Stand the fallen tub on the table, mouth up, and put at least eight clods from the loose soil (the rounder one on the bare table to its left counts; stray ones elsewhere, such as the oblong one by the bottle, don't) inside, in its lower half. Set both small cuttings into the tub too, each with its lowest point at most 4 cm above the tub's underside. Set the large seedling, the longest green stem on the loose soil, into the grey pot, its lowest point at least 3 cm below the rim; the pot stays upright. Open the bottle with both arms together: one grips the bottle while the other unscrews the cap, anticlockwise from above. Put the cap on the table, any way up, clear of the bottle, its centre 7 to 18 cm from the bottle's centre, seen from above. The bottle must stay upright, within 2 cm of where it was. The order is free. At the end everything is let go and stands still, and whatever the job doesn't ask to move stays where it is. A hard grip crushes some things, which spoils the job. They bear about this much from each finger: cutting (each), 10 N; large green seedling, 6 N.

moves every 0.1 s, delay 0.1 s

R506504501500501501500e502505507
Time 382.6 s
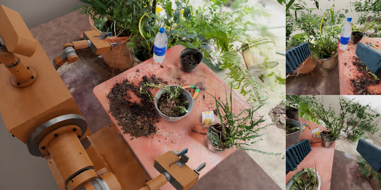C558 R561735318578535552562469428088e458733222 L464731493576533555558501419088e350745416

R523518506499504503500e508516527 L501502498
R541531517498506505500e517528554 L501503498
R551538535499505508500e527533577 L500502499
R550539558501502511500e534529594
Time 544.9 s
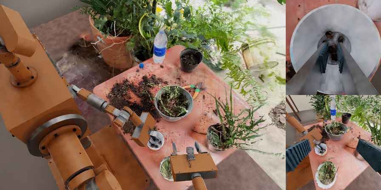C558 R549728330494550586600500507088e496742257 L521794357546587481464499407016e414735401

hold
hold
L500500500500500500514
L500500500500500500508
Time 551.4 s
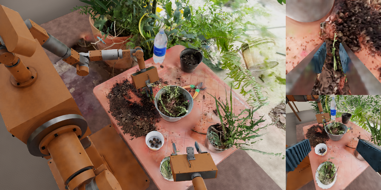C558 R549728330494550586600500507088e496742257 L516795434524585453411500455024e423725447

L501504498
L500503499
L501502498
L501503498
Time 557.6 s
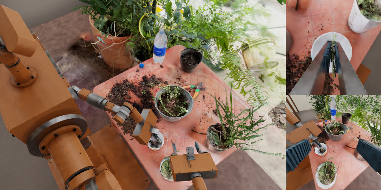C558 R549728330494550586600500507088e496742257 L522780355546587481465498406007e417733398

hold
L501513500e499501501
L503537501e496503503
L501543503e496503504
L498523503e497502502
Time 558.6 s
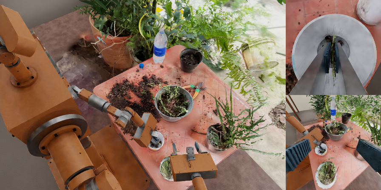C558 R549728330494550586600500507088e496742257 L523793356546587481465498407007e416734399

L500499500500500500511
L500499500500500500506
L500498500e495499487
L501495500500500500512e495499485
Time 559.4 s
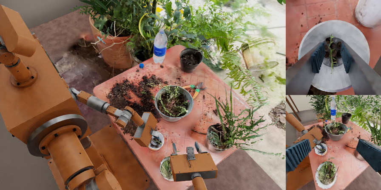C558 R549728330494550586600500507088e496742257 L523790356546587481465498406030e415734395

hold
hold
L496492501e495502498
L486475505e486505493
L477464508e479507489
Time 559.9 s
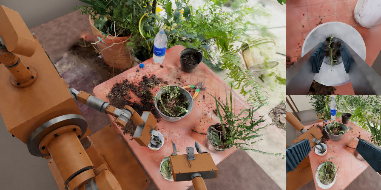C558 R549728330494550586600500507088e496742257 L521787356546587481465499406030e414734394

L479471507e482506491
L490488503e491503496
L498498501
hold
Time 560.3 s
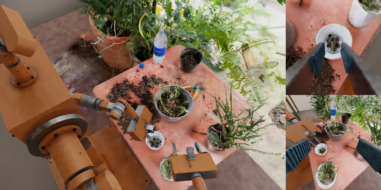C558 R549728330494550586600500507088e496742257 L515777359546587481465498406030e408736393

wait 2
L495508518502500502500e498503509
L484524566507501507500e495510534
L472533619512502511500e492514561
L467525646514502512500e491512576
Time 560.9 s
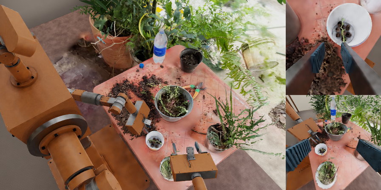C558 R549728330494550586600500507088e496742257 L510785377539591486463502407030e407738401

L469509638512502510500e492505573
L480498594508501505500e494501550
L493496540503500501500e497500521
L499499507
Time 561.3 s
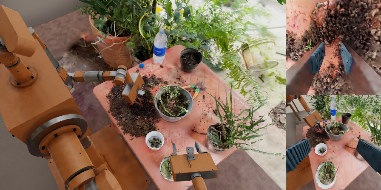C558 R549728330494550586600500507088e496742257 L499788425528596499460511409030e404740425

hold
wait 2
L503501511499503502500e508496508
L511502534497510505500e522487527
L519496552494514505500e533478540
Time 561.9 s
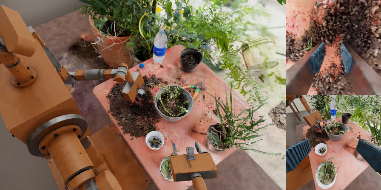C558 R549728330494550586600500507088e496742257 L501789429524597493452506412030e407738430

L517490544494510503500e528480534
L509492521497503501500e513490516
L502498505
hold
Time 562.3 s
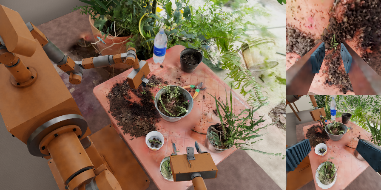C558 R549728330494550586600500507088e496742257 L505786441521597487445500416030e415733439

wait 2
L501504499500498500494
L501508498500496500494
L500506499
L501506498500498500500
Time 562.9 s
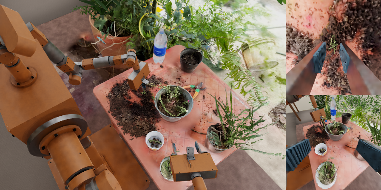C558 R549728330494550586600500507088e496742257 L505788440521597487447500415025e414734438

L501507499
L501508498500498500500
L501507499
L501506498500498500500
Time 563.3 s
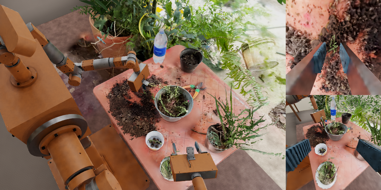C558 R549728330494550586600500507088e496742257 L506791440521597488450500414025e414734437

L500504499
L500504499
L501504500
L501504499
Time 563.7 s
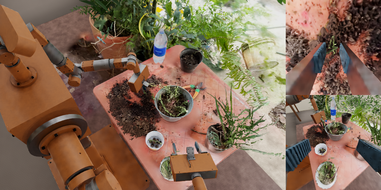C558 R549728330494550586600500507088e496742257 L506793439522597488451500413025e414734436

L501504499
L501504500
L501504500
L501504499
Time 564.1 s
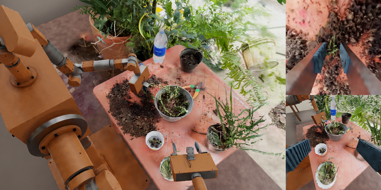C558 R549728330494550586600500507088e496742257 L506795439522597488451500413025e414734436

L501504499
L500503499
L500503500
L501503500
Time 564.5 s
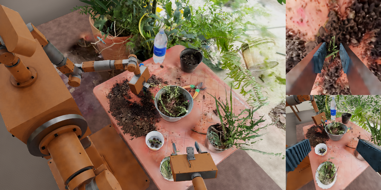C558 R549728330494550586600500507088e496742257 L507796439522597488451500413025e414734436

L501504499
L501503499
L500501500500500500483
L500500500500500500483
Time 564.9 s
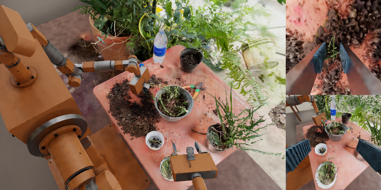C558 R549728330494550586600500507088e496742257 L507797439522597488451500413017e414734435

L500500500500500500491
hold
hold
hold
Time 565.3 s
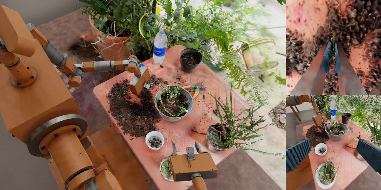C558 R549728330494550586600500507088e496742257 L507797439522597488451500413007e414734435

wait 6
L498490501e500500501
L494471504e499500502
L493467504e500500503
L497483502e500500502
L500497501
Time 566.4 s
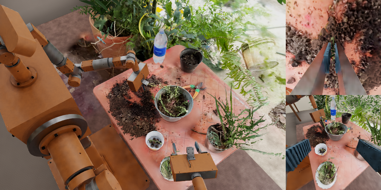C558 R549728330494550586600500507088e496742257 L505788439522597488450501413007e414735436

hold
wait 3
L496500489500498500500e497504491
L487500462499493500500e488512467
L476497436497487500500e478517442
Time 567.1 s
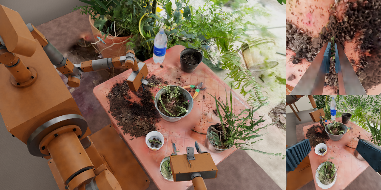C558 R549728330494550586600500507088e496742257 L503788434522597490456501410007e411736429

L470490426495482500500e473515429
L471485436494481499500e474509433
L480488458494486499500e481503454
L491495482497494500500e493500481
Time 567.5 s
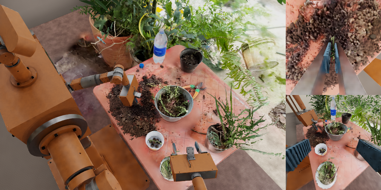C558 R549728330494550586600500507088e496742257 L493783411525596489476495403007e403741409

L498499497
hold
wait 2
L509500488500501499500e504499499
L532500458500503495500e513495494
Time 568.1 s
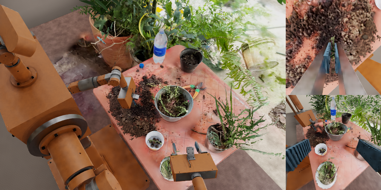C558 R549728330494550586600500507088e496742257 L492783408526596489480494402007e402741404

L553497422499506490500e522490489
L559494398499508487500e527487486
L551493393499509487500e528485485
L535493407499508489500e524486487
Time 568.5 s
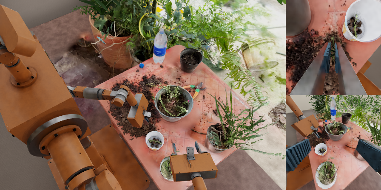C558 R549728330494550586600500507088e496742257 L513782374539591485471496404007e410737400

L519495441499505492500e515491492
L506498477500502497500e506496497
L501500497
hold
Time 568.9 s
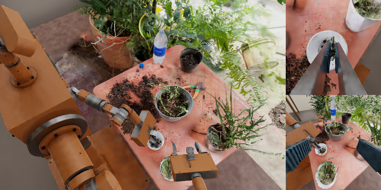C558 R549728330494550586600500507088e496742257 L520780353546587481465498406007e416734397

hold
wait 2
L500513500e498501501
L500537500e494504502
L498542501e493504502
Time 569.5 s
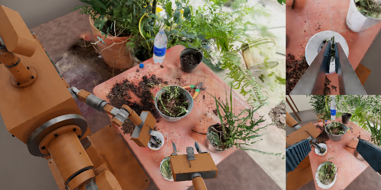C558 R549728330494550586600500507088e496742257 L522786352547586481465499406007e416734397

L497523501e496502501
L499505500
hold
hold
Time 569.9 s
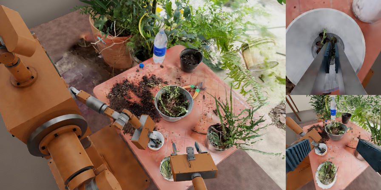C558 R549728330494550586600500507088e496742257 L520793353545587482465498406007e414735397

hold
L500500500500500500512
L500500500500500500512
L500499500500500500506
L500498500e495499486
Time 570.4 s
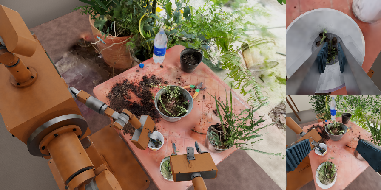C558 R549728330494550586600500507088e496742257 L520793353546587481465498406018e414735396

L500495500500500500512e494499483
L499493498499500500512
L498490500500500500507
L496488502
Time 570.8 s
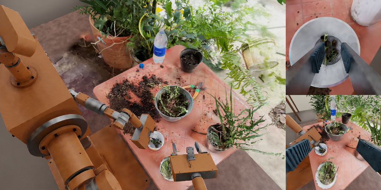C558 R549728330494550586600500507088e496742257 L520790353546587481465499406030e413734393

L495487501
L494487502e493501492
L495490502e494500491
L496490500499500500519
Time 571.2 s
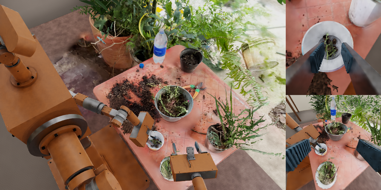C558 R549728330494550586600500507088e496742257 L518784354546587482465499406032e411735392

L495488501500501500519
L495486502500500500510
L495487502
L495487502
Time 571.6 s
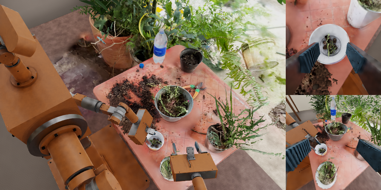C558 R549728330494550586600500507088e496742257 L516779355546587481466498406050e410735391

L495487502
L496492501
L496492501500501500525e497499494
L495489502500501500525e497499493
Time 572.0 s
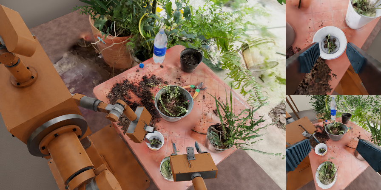C558 R549728330494550586600500507088e496742257 L514775356546587481465499406059e409735390

L495487501500500500516
L495487502
L495487502
L497491501
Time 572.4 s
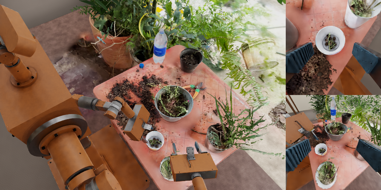C558 R549728330494550586600500507088e496742257 L512770357546587482465498406075e408735388

L497491501500500500513
L495488502500500500513
L496489501500500499506
L498495500
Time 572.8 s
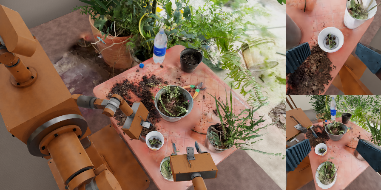C558 R549728330494550586600500507088e496742257 L510766358546587482465498406088e408735388

hold
hold
hold
hold
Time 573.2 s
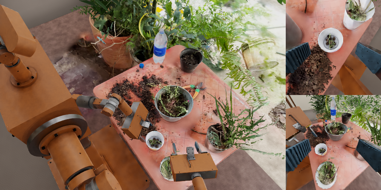C558 R549728330494550586600500507088e496742257 L510765357546587481465498406088e408735387

hold
hold
hold
hold
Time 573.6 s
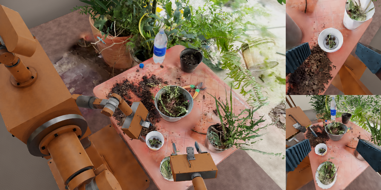C558 R549728330494550586600500507088e496742257 L510765357546587481465498406088e408735387

hold
hold
hold
hold
